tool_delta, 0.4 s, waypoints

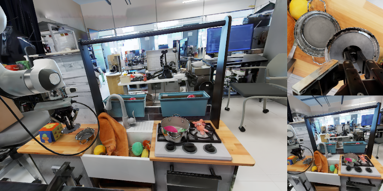R -438 333 531, 0 100 0, -96 0 -30, 18. Camera 423, -4 35 93, 99 11 0

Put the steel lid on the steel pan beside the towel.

R509475505501500500482
